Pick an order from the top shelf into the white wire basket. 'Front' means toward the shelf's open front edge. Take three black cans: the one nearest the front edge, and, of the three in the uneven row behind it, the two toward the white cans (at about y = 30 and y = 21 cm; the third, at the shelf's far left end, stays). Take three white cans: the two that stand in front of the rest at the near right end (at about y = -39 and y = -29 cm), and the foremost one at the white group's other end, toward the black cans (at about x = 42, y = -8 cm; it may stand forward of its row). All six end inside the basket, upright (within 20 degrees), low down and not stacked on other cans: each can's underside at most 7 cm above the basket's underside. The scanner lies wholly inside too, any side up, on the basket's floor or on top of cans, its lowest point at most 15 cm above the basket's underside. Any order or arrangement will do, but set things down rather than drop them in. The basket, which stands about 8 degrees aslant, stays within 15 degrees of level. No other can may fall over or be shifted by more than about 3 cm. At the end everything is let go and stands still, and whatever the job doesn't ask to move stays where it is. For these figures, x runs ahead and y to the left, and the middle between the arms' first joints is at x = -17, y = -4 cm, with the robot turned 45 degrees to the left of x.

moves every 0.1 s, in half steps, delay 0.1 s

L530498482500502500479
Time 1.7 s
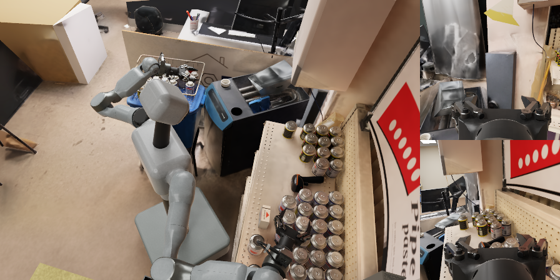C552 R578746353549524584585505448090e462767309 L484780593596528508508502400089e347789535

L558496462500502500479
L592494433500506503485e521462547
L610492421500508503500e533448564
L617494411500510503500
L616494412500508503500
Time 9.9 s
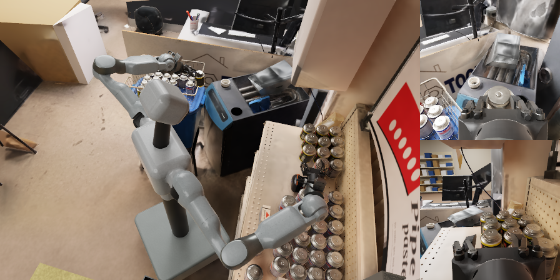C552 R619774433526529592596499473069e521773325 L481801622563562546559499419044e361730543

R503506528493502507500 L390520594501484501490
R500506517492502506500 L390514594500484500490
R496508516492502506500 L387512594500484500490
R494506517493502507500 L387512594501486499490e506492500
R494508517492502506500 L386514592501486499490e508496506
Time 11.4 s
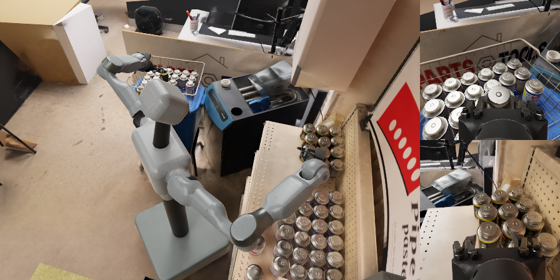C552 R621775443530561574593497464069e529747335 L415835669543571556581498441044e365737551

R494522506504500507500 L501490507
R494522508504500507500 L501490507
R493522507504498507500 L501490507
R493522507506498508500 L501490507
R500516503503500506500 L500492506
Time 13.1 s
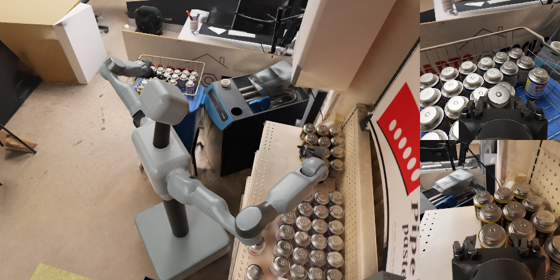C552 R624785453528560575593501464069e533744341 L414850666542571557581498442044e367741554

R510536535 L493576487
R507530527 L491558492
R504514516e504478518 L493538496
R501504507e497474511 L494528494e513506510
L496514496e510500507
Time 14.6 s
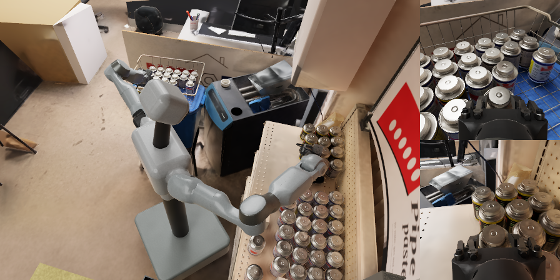C552 R626792460528561574593501464051e536738347 L412866664542572555581498442057e370748559

R501500499500500500460 L499506496499500501513
R501500499500500500460 L500504497
R500500500500500500460 L499504496
L499504496
hold
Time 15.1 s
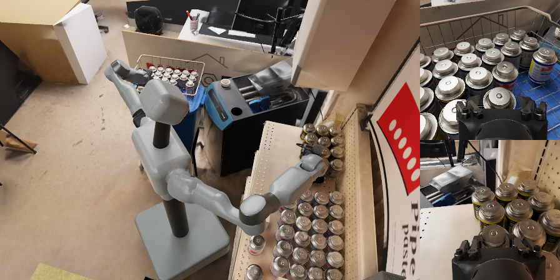C552 R626792460528561574593501464044e536738347 L412866664541572555581498442079e370748559

R492480503 L503468500
R483458506 L506434503
R458440520501492499490 L511388500501506499500
R438428531504486496490 L517370483501510499500
R417438541504482496490e476466493 L528366466501516499500
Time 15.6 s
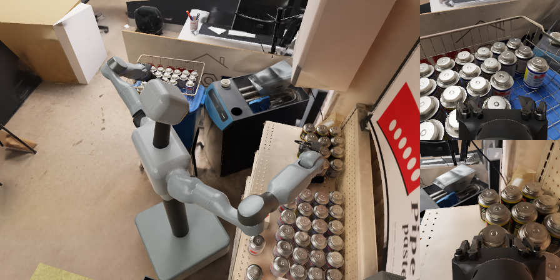C552 R620786461525562574594501467044e534736346 L413850663542573554580498440079e368739554

R408452544503480497490e476462496 L544376448499520499500e506410449
R405468553501480499490 L565396432500526500500e513418453
R407474562501480499490 L579414421500532503500
R408482570501478499490 L590434409497536503500
R412484574501478499490e499462530 L593438409499538504500
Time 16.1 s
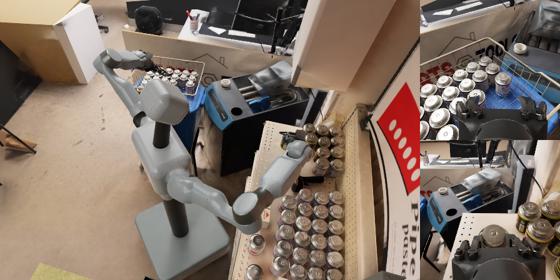C552 R598780473513561578599501483044e531730347 L427823647553574543564498424079e369719542

R414490578501478499490e500456540 L596442406500538503500
R417498575500480497490 L597442408500536503500
R418498577500478497490 L595442408499538504500
R414502578500478500490 L595442408499538504500
R411502578500476500490 L593444406501538504500
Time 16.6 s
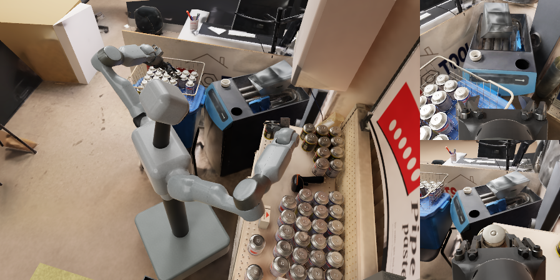C552 R578780491499561579600501501044e532723356 L452808623561576522535499406079e372709534

R410504574501474499490 L593446404501540504500
R410504571501474499490 L592448402500542506500
R408506570501472501490e513480561 L592450402500544506500
R405506570501470501490 L590454398501546504500
R408508567500472500490 L586458397501548504500
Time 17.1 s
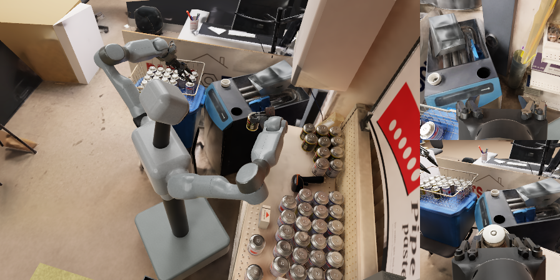C552 R557782508480561577597501524044e536718369 L476794598562579499498500400079e378703532

R407508565501470499490 L585464392501552504500
R405508564501468499490 L583468391503552506500
R407510562500470500490e521510572 L578476391503554506500
R405510564500470500490e521514575 L573482390504556504500e554498531
R412508557501472501490 L568488395504554504500e558500532
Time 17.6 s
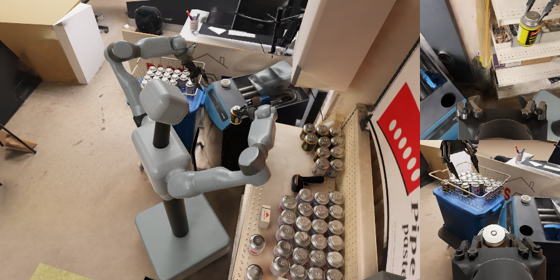C552 R535785523461561569588501548044e540717386 L497787568550582473452500412079e390700535

R421506551503474500490 L568486395501554504500
R441502540503482500490 L551490424501540504500
R456500530501486501490 L538492448503528503500
R477496517501492501490 L518496476501514501500
R493494510 L507498493
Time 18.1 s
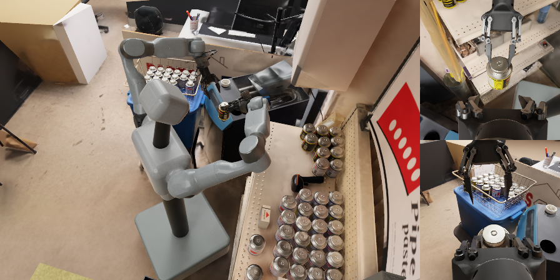C552 R520788532450561561578501563044e542719400 L509785547535584458424499435079e404699540

R499492507
R497490506
R497490506
R497494503
R499496501
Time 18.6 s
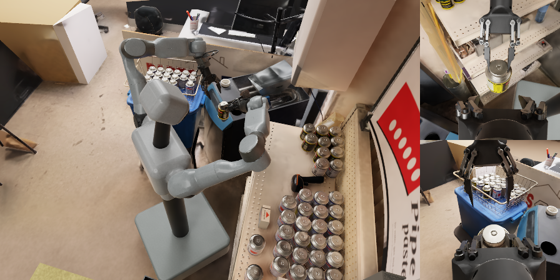C552 R520787533449561561578501563044e542719401 L510785547534584458424499435079e405698540

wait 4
L516514482500500500507
L531528463500500500507
L538540448500500500505
L539544446
L532540450
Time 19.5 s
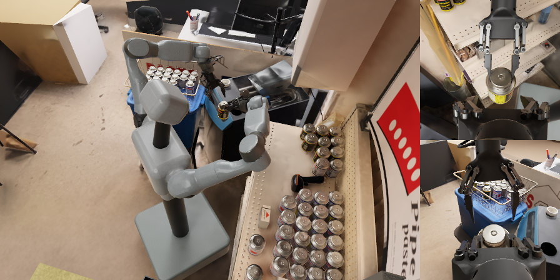C552 R520787533449561561577501563044e542719401 L517790540536584459424500435085e409698540

L527532459
L514518477e516506510
L503506492e503506508
hold
hold
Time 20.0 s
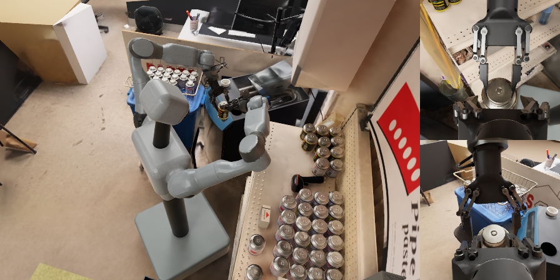C552 R520787533449560561577501563044e542719401 L521795534535584458424500435085e414698541

hold
L499500501499500501460
L500500500500500500460
L501500501500500500460
L500500500500500500460
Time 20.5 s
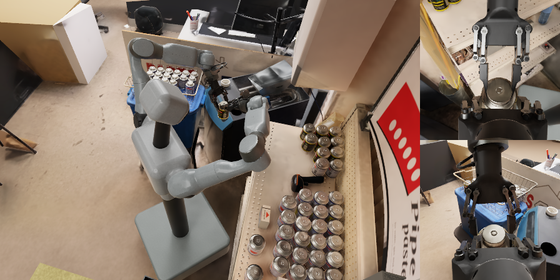C552 R520787533449561561577501563044e542719401 L521795534535584458424499435065e414698541

L500500500500500500460
L500500500500500500460
hold
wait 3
R500500500500500500514
R500500500500500500509
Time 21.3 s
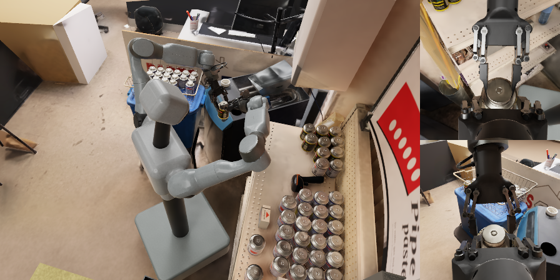C552 R520787533449560561577501563044e542719401 L521795534535584458424499435065e414698541

R500500500500500500507
R504508499
R503508497
R503508497
R511494486 L480498526
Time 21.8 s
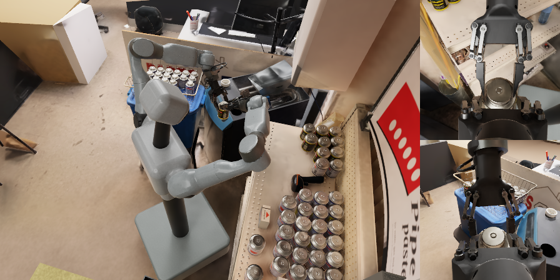C552 R520786533449560562578500563052e541719400 L521796534535584458424499435065e413698541

R523478472 L459498550500496500490
R545462457499508499500 L438496582500480500490
R559454449501512499500 L425494598500470497490
R571460440501518499500 L427494599499458496490e395528500
R580470436501526499500 L435492593499448496490e400526490
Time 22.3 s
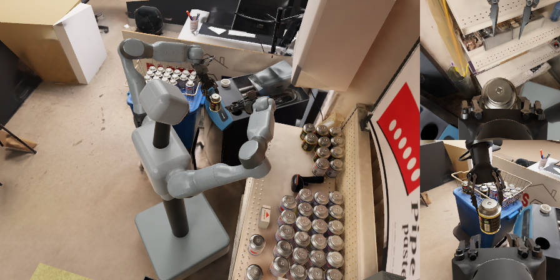C552 R528780524453561564581501559052e540718390 L508795552541584464435500424065e400701541

R585476435501528499500e494516407 L439490586499448496490
R585478435501530501500e491520410 L439490584497448497490
R582476438504530501500 L438496588499446499490
R580476436503530500500 L437500592500446497490
R583478436500530500500 L434506595500446497490
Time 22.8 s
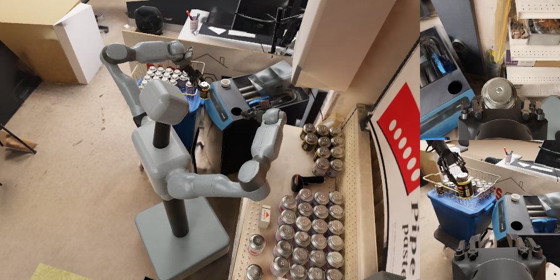C552 R549775508471561574593501537052e538720370 L492794577556582488479500402065e381704535

R583478436500530500500 L431512598499446499490
R583482439503530500500 L428520603500446500490e501480470
R585484440503530500500 L428524609500446500490e517474477
R586488442501530501500e472496460 L424530613501446501490
R588488443503528500500e472490469 L422536612501448501490
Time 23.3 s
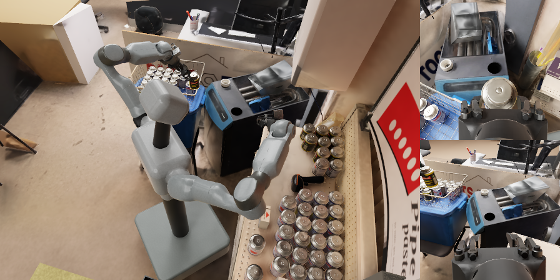C552 R569772492491561579599501510052e533724355 L473799604556581516529499404065e378702530

R593494443500528497500 L425540609499450501490e530494518
R595496447500528500500 L428542609499452501490e541494527
R593500452501528501500 L425544612501454504490
R595504453501526499500 L427544610500454503490
R593508455500524500500e492486503 L428546609500454503490
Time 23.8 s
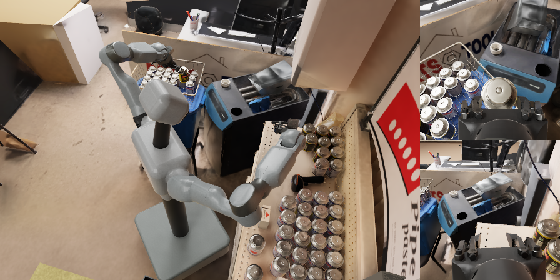C552 R592772479511561579599500486052e529724350 L454810633542582538568499427065e384704537

R596512455500524500500e493478513 L428546612501454501490e541524552
R599514457499526499500 L437562603499454504490e551532562
R596514460500524500500 L441578599497454508490
R583516464500520500500 L468596569493464507490
R575516467500520500500e506488523 L487602550492470509490
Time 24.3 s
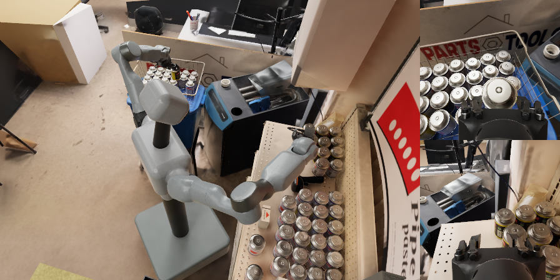C552 R616775469528560575594501465052e529722352 L437828657520585549592501461065e392714552

R555510479500514500500e501480524 L500582528492480506490
R540508483497510500500 L503556520496488504490
R520500494 L501522516500494503490
R506502497 L504504507e490514504
L503494506e486508500
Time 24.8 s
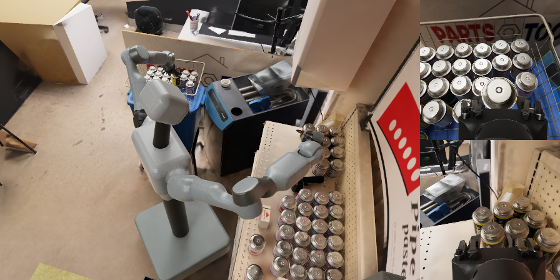C552 R626777464535560572590501456052e530720355 L435845662509588546597503475065e398726563

L504494504
L503492506
L501494504
L503494503
L503496503
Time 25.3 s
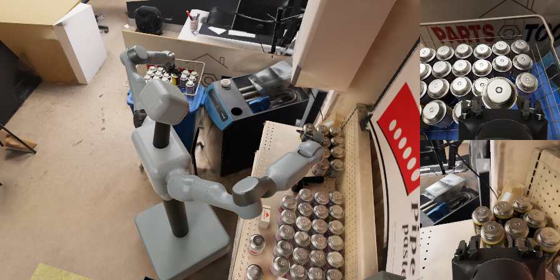C552 R626777464535561572590501456052e530720355 L435844663509588547597503475065e396727563

hold
hold
hold
hold
R506514514500500500516 L497534494497496500490
R511528525500500500516 L496570490493490501490
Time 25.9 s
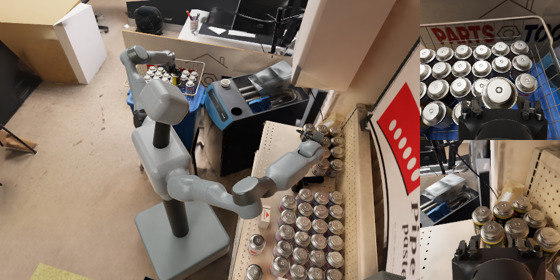C552 R626777465535561572590501456055e531720356 L436845663509588547597503475065e396729564

R516544538500498500511 L491602483490490501490
R520550545e527500549 L493608484492492503490e485584530
R521554544e527500552 L491600486494494503490e476584524
R520554540 L499590487
R514542531 L500560494
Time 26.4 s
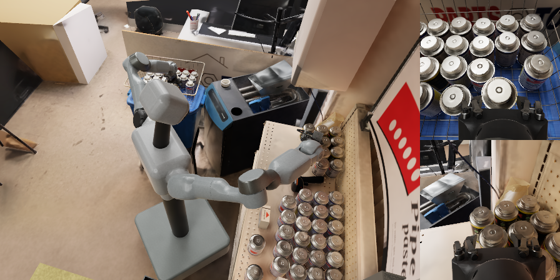C552 R631787474534560572590501456068e536721365 L434869659504591542598504481065e394744569

R509530525 L497540494
R506514514 L499518499
R503506506 L499506499e489512500
L497508494e487512499
L497508494
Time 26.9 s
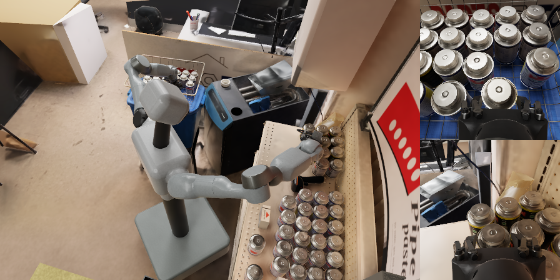C552 R632792478534561572590501456068e539722370 L434874660504590543598504481065e394749571

L497508494
L497508494
L497508494
L497508494
R500500500500500500460 L497508494497500500515
R500500500500500500460 L497508494497500500515
R499500501500500500460 L497508494499500499513
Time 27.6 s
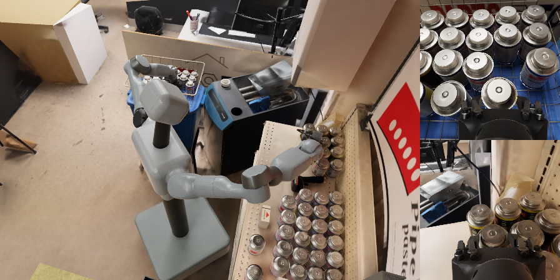C552 R633792478534560572590501457051e539723370 L434875660504590542598504481070e394749571

R499502499499500499460 L497506494
R499502499499500499460 L499504496
R499502499499500501460
hold
R500470500 L503470503
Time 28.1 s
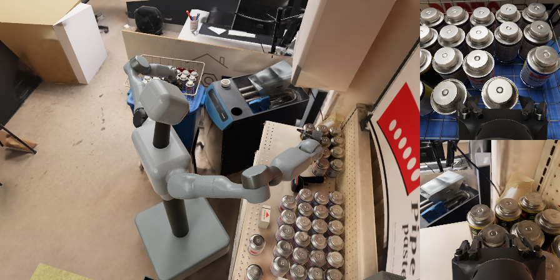C552 R633792478534561572590501457044e539722370 L433875659505591542598503481079e393749570

R500440500 L504440507
R503402503 L509400514506506497500
R507374507504500496490 L507382513508510497500
R507366510506500494490 L506372500510518496500
R504368510504500493490 L503372489511526494500
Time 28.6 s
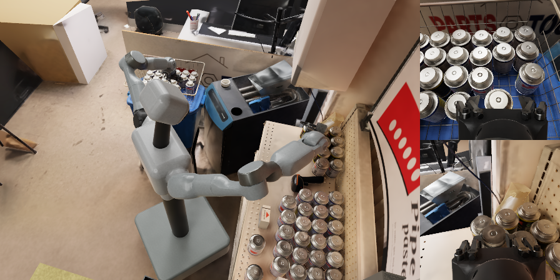C552 R632777477533563571590502456044e536717371 L435854661509589545597502475079e390737565

R477380517504496496490 L496380465508532494500
R452386528504490496490e459450516 L496388445504536493500
R412424543503482497490e455452506 L514402426503542494500
R390458548500478494490 L532414416501546496500e504418431
R371484553501472499490 L552430408500548497500e517428438
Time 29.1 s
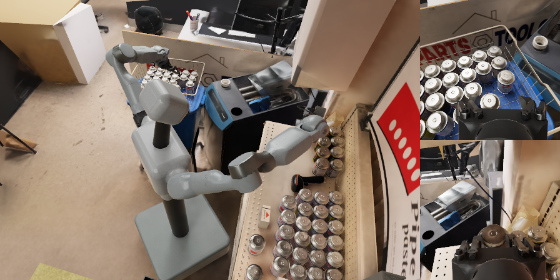C552 R620757483528562574593501464044e528708373 L440824649530585543583499444079e384715549

R370486551503470497490 L556440409501548499500
R373484548504468499490 L566446405500548497500
R370488548503468500490e473480496 L569442408503548497500e507462456
R374494550503468497490e479480504 L575442408503548497500e513464459
R373500551503466497490 L570446406501548499500
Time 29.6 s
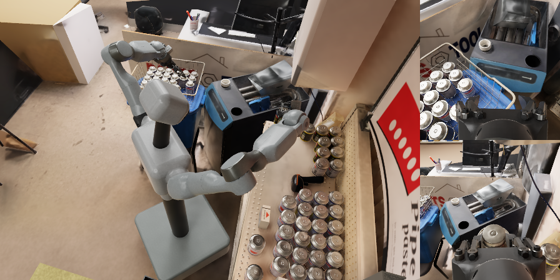C552 R588758495506561579600502491044e523704370 L457808625548584526550498413079e386702536

R376510554501464499490 L573446406501550499500
R379518557501464499490 L573446406503550497500
R383532561501464499490 L573450404503552497500
R386542564500464500490 L573454401501552499500
R390550565500466500490 L573458401501552499500
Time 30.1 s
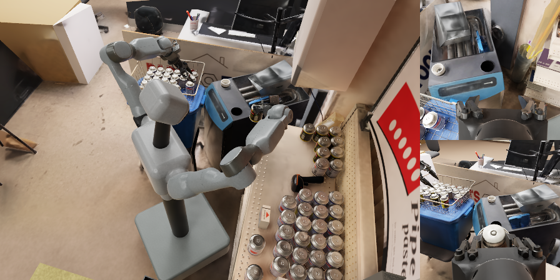C552 R558764508482561577598501522044e524703376 L476795599556583502505499400079e387698530

R393554568500466500490e541522555 L570464401501552499500e509502508
R393558568500466500490e545530562 L568472401501552501500e513504516
R391554570503466503490 L569476399500552500500
R398552565501466501490 L568480398500552500500
R405552561500468500490 L565484398501552501500
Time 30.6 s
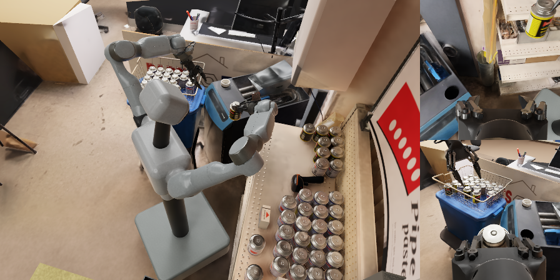C552 R533779524460561568587501550044e532708391 L494787572550583476458499409079e392697532

R428536550501476501490 L565490398501550501500
R446524537501482501490e520528545 L566492399501548501500
R476506521501492499490e517522517 L562508412501536501500e554504523
R490494513 L561522422503526500500e550506521
R499488507 L554536432500514500500
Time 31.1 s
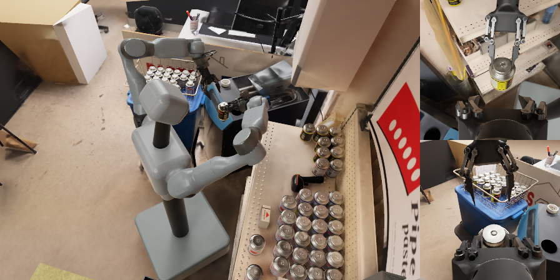C552 R520788532450562560578501563044e536713404 L511787547536584460426499432079e406696537

R501488504 L547542439
R501488504 L535538453
R501488504 L527532462
R501492504 L514518480
R503494503e507508496 L503506492
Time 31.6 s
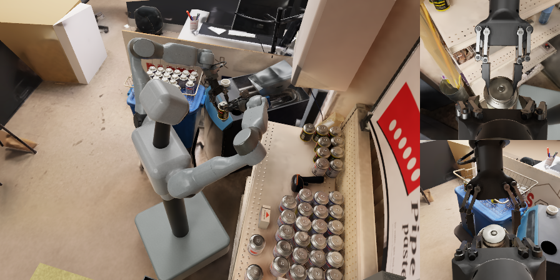C552 R519788533450561561578501563044e537713403 L521795534535584458424499435079e415696539

R501496501e507508496
hold
hold
hold
L500500500500500500460
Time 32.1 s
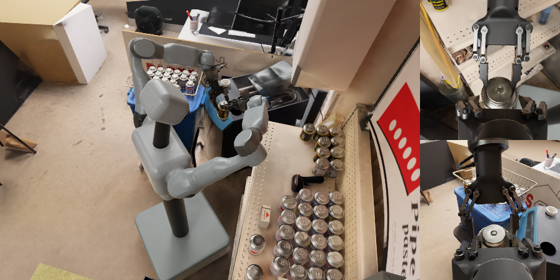C552 R520787533450561561578500563044e537713403 L521795534535584458424499435079e416696539

L500500500500500500460
L500500500500500500460
L500500500500500500460
L500500500500500500460
L500500500500500500460
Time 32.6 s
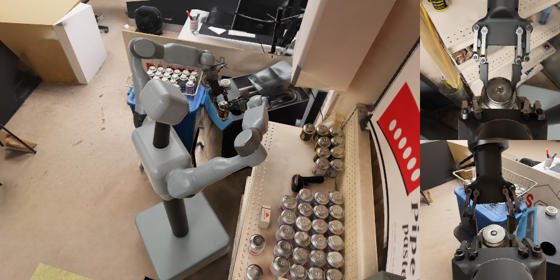C552 R520787533450561561578500563044e537714403 L521795534535584458424499435065e416696539

hold
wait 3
R500500500500500500514
R500500500500500500509
R500500500500500500507
R500504497
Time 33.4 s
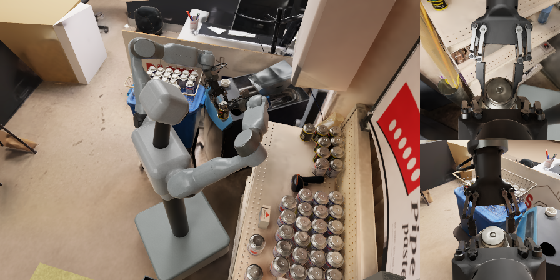C552 R520786533450561562578500563052e537714403 L521796534534584458424499435065e416696539

R500504497
hold
R508492489 L479498527500498500490
R518478476 L456498552500496500490
R530468467 L435496585500480497490
R534462466 L424492602500468497490
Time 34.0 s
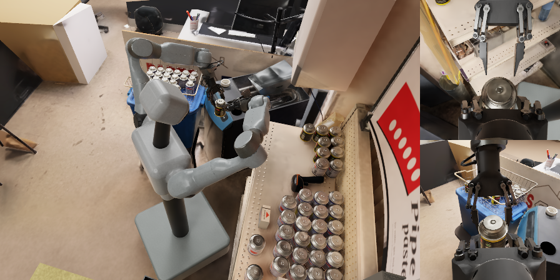C552 R521784530449561561577501564052e537713400 L515796541536584460426499433065e410697539

R530468473 L424494602497454497490e395524500
R524476479 L434494595497446497490e400524490
R513490487e504506484 L438494588499446496490
R507498496e506506492 L439492586499446496490
L439498589499444496490
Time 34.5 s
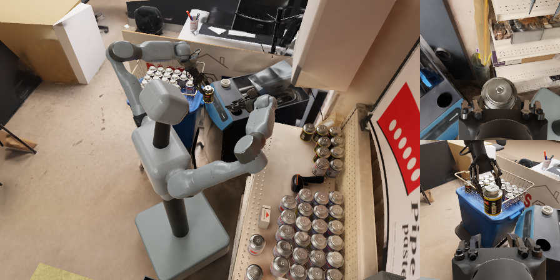C552 R526778525450561561578500563052e537712395 L497794568552583479462500407065e388701537

L441502591499444496490
L442510595499444499490
L444518599499444499490
L446526602500444500490
L448530603500444500490e523484497
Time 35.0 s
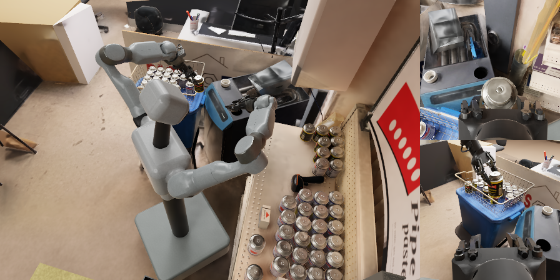C552 R526778525450561561578500563052e537713394 L482796595557582508514500401065e380702531

L452538608500446500490e540482508
L448546615500446503490
L452552616499444501490
L456556617499444501490
L456560617500446503490e562516556
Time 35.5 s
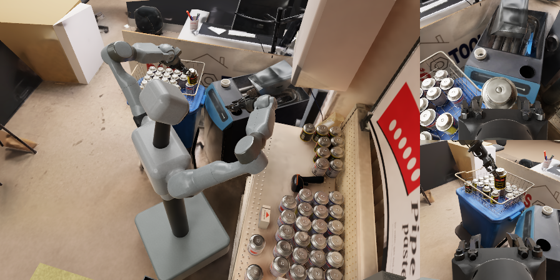C552 R526778525450561561578500563052e537713394 L469808625546582535562499422065e387702537

L461560619500446503490e569520561
L463574613497448506490
L469586605497448506490
L483602576493458507490
L496612550490468507490e523596579
